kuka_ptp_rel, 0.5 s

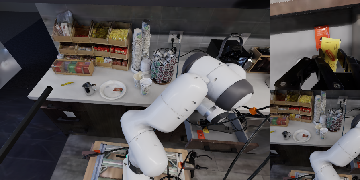R joints -57 35 1 -125 -2 162 -49, 295 -457 -49, -1 -2 -100, 11 99 -2, 35. Camera -204 2 852, 67 8 -74, 12 -99 0

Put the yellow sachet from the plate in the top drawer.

PTP_REL {A1 -2.73, A2 8.82, A3 0.20, A4 10.88, A5 -1.31, A6 -2.00, A7 -6.62}
GRIP(0.0)
